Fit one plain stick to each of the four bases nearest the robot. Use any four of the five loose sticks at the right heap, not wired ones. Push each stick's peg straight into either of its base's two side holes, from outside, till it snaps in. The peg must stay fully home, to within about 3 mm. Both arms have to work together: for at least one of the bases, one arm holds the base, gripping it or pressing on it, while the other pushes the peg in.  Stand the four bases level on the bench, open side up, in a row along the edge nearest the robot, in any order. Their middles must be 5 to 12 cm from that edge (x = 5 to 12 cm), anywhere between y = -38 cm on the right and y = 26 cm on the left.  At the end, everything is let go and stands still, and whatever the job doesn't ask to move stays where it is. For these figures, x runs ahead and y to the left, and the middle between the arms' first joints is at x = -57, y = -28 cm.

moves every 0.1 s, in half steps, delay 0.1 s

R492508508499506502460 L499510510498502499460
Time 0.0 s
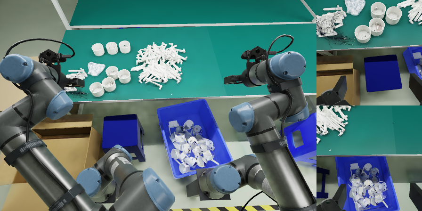C561 R587654367499587549600499504087 L404653360497588547600502504087

R481516516498512506460 L499520520496504501460
R459534537495526511460 L497546543491506502460
R445546552493536517460 L495564557489510501460
R425564571490548522471 L496588580485512502468
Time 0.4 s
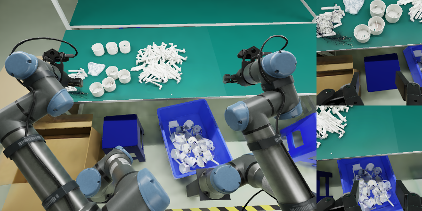C561 R581659372500588547599505490045 L404660366498590544600503500045

R417572579490554524480 L495596590483516502476
R410580584489560526495 L495604598481516503492
R408578583491560525500 L493604595483516502500
R408576583492560523500 L493602597482516504500
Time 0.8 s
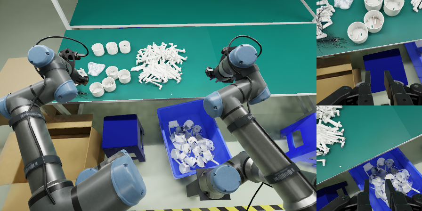C561 R566673387502591541588518455025 L402678383500594533599503490022

R407574585490560522500 L493602597483516502500
R409574586491562520500 L495602598481516501500
R409576586492562521500 L495602598483516502500
R408576583493562519500 L495602598483516502500
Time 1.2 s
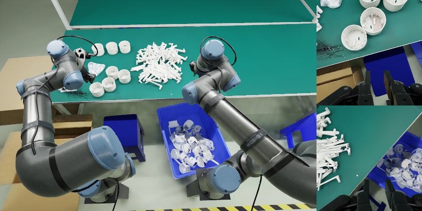C561 R549687402504594534561525425025 L402697401502597522598503480022

R410576584493562519500 L493602597484518500500
R408576583491564518500 L493604597482518497500
R407578585493564517500 L493604597482518497500
R407578585494564515500 L493604595482516499500
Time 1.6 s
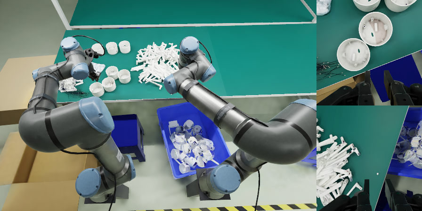C561 R533701417506596528523526406025 L400716419505599511595499469022

R408576583494564513500 L493604595482516499500
R408576583493564513500 L496594586484516500500
R408578583493564513500 L496582578486514498500
R408580583495564511500 L498558553490510499500
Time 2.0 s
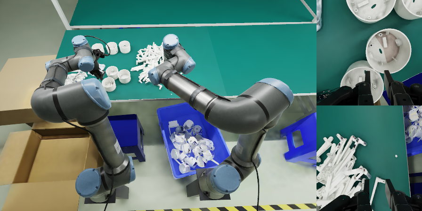C561 R516715432508597521482522404025 L399733434506600500592495460022

R408578583496564509500 L498540539494506498500
R416570575496558507500 L500520516
R426562567494552507500 L500508508
R449546544497536505500
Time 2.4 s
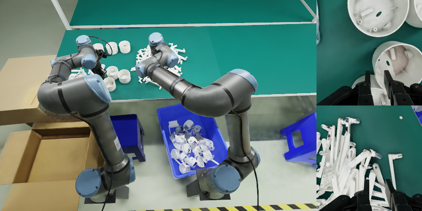C561 R501727446510598515446518417025 L399739439506600497590493458022

R463532532497526503500
R484516512500510500500
R492506508
hold
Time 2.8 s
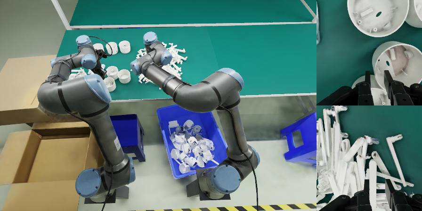C561 R496732450510599513438516423025 L399739439506600497590493458022

hold
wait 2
R501510502501500502500 L498506499
R506520502503500505500 L499510498
R511544505504500507500 L499522498500496500500
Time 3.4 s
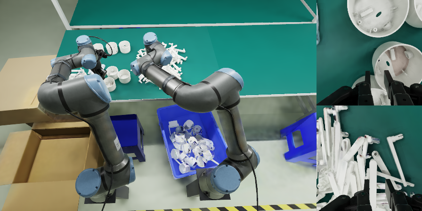C561 R496733451509599514438516424025 L399739439506600497590493458022

R514554508506500508500 L499532498
R511566511504500507500 L499542498
R510574509 L501544498
R506562508 L501540498
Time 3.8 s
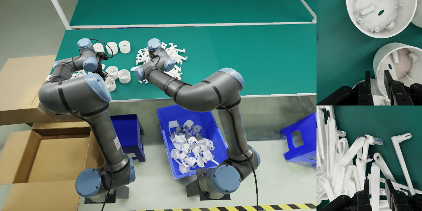C561 R498744452505599516437516424025 L399746439506600497591493459022

R505548505 L501534498
R503530505 L501522498
R503522503 L501516498
R502510501 L500506500
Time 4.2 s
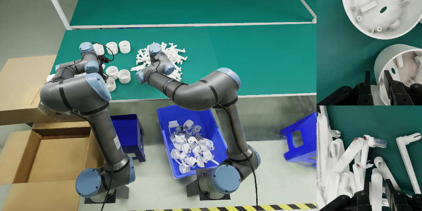C561 R499750453505599516437516424025 L399750439506600497591493459022

R502504501 L501504498
hold
hold
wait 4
R500500500502500501475 L500500500500498500478
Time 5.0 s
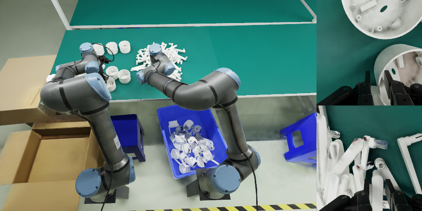C561 R499751453505599516437515424025 L399751439506600497591493459022

R500500500502500501475 L500498500500498500478
R500498500502500501476 L500498500500498500480
R500496500500500500484 L500498500500500500494
R498490499500500500484 L502496501500500500494
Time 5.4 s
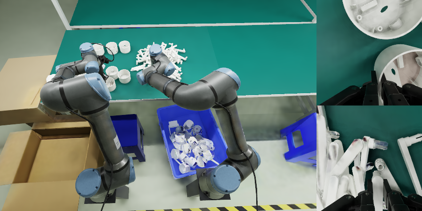C561 R499751453505599516437516424016 L399751439506600497591493460006

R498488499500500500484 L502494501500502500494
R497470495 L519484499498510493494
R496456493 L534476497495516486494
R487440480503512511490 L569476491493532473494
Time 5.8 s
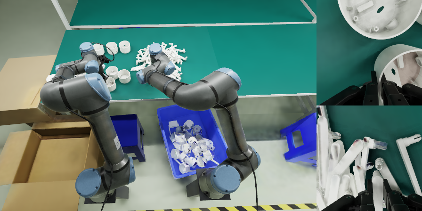C561 R499747452505599516437516424016 L402749438510599495589489456005

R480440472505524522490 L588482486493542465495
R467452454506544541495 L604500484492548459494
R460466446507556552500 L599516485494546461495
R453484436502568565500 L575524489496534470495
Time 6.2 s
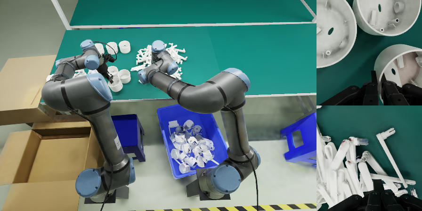C561 R494738445488597520419503441000 L419747435530594485569468435005

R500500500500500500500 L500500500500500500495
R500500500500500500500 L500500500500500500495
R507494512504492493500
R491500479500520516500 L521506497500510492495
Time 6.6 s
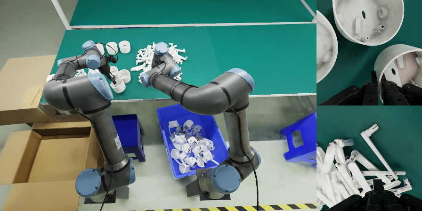C561 R493738443481596523413495451000 L423748435534593483563465431005

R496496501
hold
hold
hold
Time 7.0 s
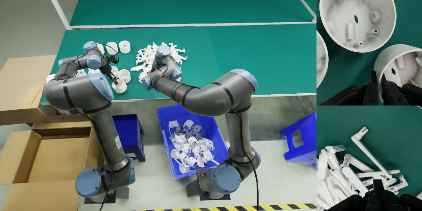C561 R492737443481596523413495451000 L423748435534593483563464431005

hold
R503500503503492495525
R509498504504482491525
R519492513508464477523
R526486519508450469510
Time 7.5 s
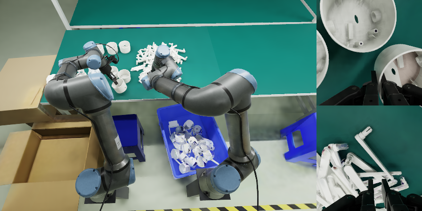C561 R493737443484596523418501442025 L423748435534593483563465431005

R531482525510442461500
R530484520510442461500
R523486516508456471500
R515490512504468478500
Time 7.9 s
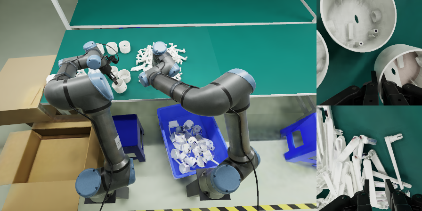C561 R499734447499596526446521419024 L423748435534593483563465431005

R507492506501486490500
R503498503501494496500
hold
hold
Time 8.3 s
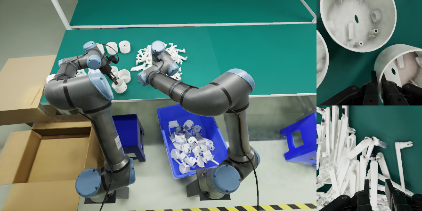C561 R500734448501596527452524416024 L423748435534593483563465431005

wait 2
R501506502
R501516504
R501538511
R502558515
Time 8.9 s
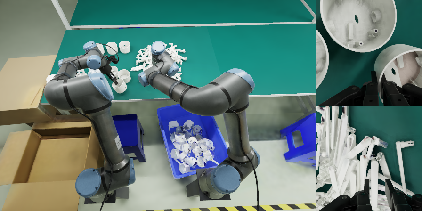C561 R500736449500596527452524416024 L423748435534593483563465431005

R503570519
R503572519
R502560515
R501546513
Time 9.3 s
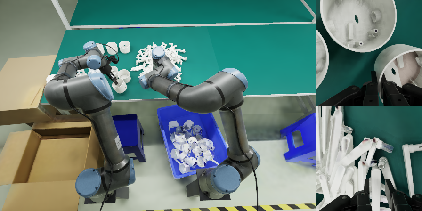C561 R500748452501596527452524416024 L423748435534593483563465431005

R500528508
R498520506
R499508504
R499504504
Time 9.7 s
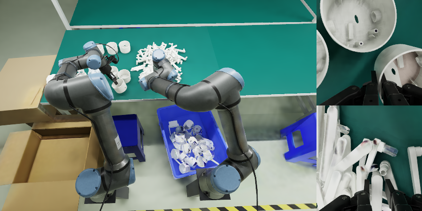C561 R500752453501596527452524416024 L423748435534593483563465431005

hold
hold
hold
hold
R500502500500500500475 L504502499499502498495
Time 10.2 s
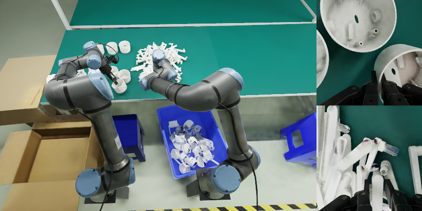C561 R500752453500596527452524416024 L423748435534593483563465431005

R500502500500500500475 L506504500
R500500500500500500477 L511506499499506496495
R501500498500500500484 L515508498499506496495
R501496498500500500484 L515508498500506494495
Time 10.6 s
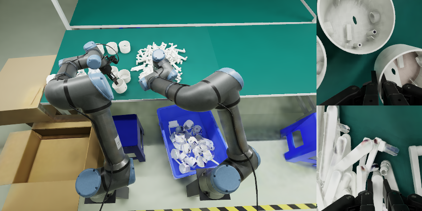C561 R500752453500596527452524416016 L424749435535592482560463429005

R501492496500500500484 L513508497499504496495
R500472492 L507504498
R499456487499502502490 L504504499
R492440475501512511490 L502502499
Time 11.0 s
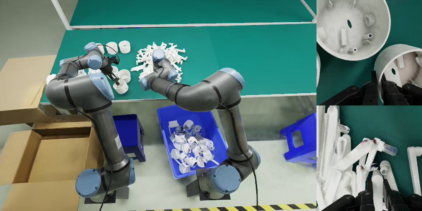C561 R501748452501596527452524416016 L426750434537591481558462428005

R484438465501522521490
R473446452502540538490
R467458446501552550490
R461476438498566564490
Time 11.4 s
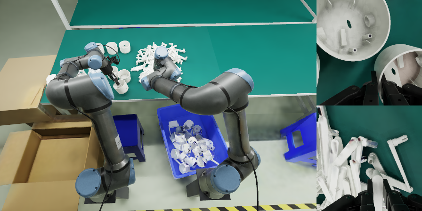C561 R497740445487595529431512429016 L426750434537591481558462428005

R457482435494570571490
R456494432486570575490
R458498433480568575490
R456508432474564576490
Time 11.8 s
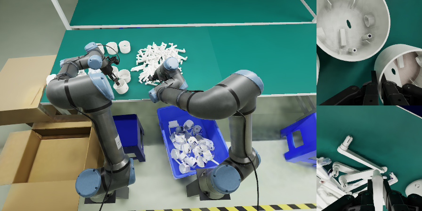C561 R489738433459585534411471466016 L426750434537591481558461428005

R458512433469562577490
R462520438467552570490
R467520444467544564490
R475516460476530545490
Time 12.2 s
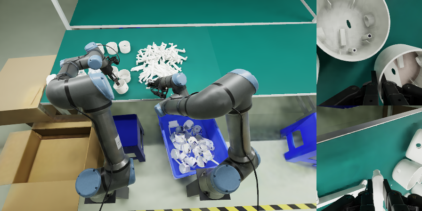C561 R482741422437568538429430506016 L426750434537591481558461428005

R481512470484520531490
R491506487493508513490
R496504493497502505490
hold
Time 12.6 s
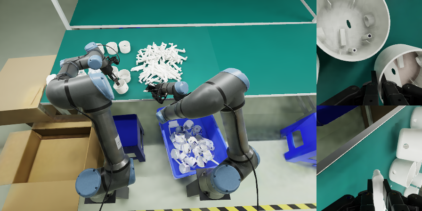C561 R480743418432562539439422517016 L426750434537591481558461428005

hold
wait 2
R491498502497502505490
R483498502493506511490
R462498502484512523490
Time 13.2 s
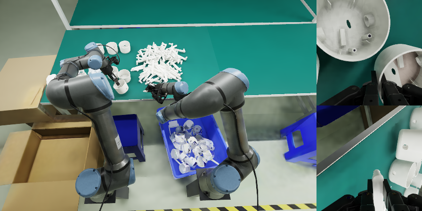C561 R479742419430561538442421519016 L426750434537591481558461428005

R448500503477516531490
R429500504468520541490
R420500504463522546490
R418502505463522546490
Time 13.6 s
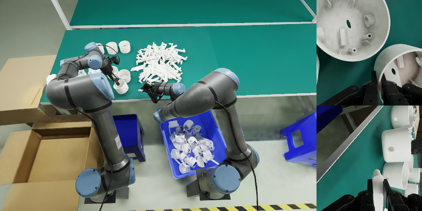C561 R468742420422550538465415540016 L426750434537591481558461428005

R422504506466518543490
R434506507475512531490
R444508508482508522490
R456510509491504510490
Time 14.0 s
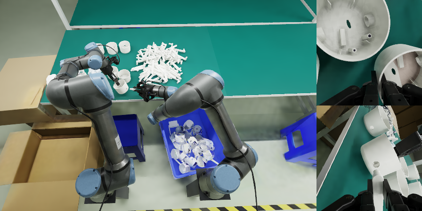C561 R455743421416538537488418556016 L426750434537591481558461428005

R464514511495502505490
R470512513
R472514511
R477510508
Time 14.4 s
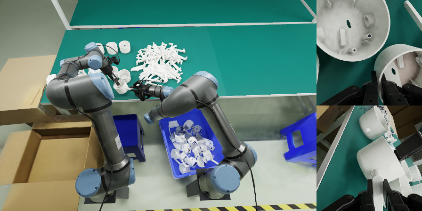C561 R449745423415537537490419558016 L426750434537591481558461428005

R480510507
R486504505
R489504503
R496500501
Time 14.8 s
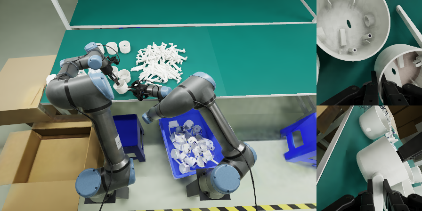C561 R447746424415538537490419558016 L426750434537591481558461428005

R496500501
hold
hold
R498500499500500500514
R498500499500500500510
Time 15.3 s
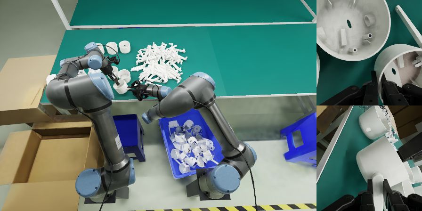C561 R447746425415538537490419558016 L426750434537591481558462428005

R498500499500500500510
hold
R508496494
R519492491
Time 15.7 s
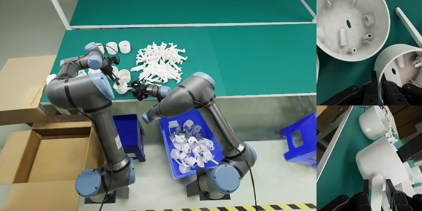C561 R447746424415538537490419558026 L426750434537591481558461428005

R535474484 L502500501502500507494
R546458481 L502498501505500512495
R551444478 L504498499510500523495
R549442480 L504494499513500530495
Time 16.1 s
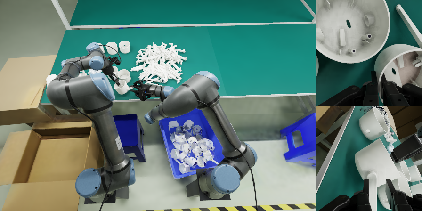C561 R454741421415538537490420559026 L426750434531594483560467428005

R535450486 L507496498516500535495
R525462490 L507496498516500535495
R512480495 L507500498513500528495
R507490498 L506500500510500523495
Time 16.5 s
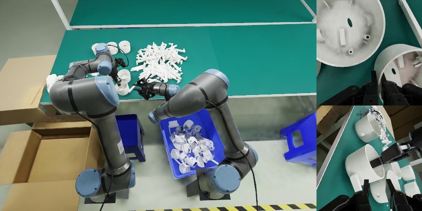C561 R459734419415538537490419558026 L428751433510599492565487425005

L502500501505500514495
L500500500502500507495
hold
hold
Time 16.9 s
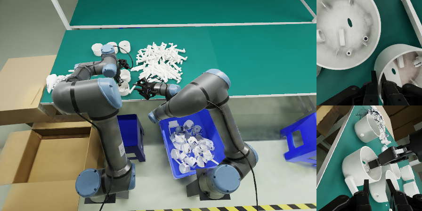C561 R459733419415538537490419558026 L428751433504600494566493425005

hold
hold
R505500503506496493500 L499500502502500501517
R509500506510494484500 L499500502502500501517
R519500513524484465500 L499496502502500501517
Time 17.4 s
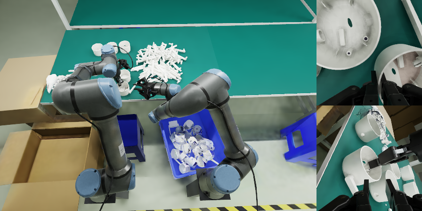C561 R460733419416540536485418556026 L428751433504600495566493425016

R526502517531478452500 L499492502500500500505
R537502524540464436500 L498474501
R540504527544458429500 L497456503
R543500532543448424500 L483438502504494499500
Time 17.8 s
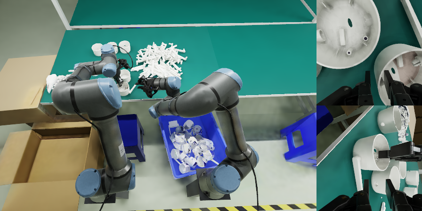C561 R466734423428561532447421530026 L428748433504600494566493425022

R541502532540444426500 L468432498509490498500
R541500532533438428500 L435442489516478494500
R544502530529436429500 L414458481521472491500
R542500530522430433500 L383480473528462487500
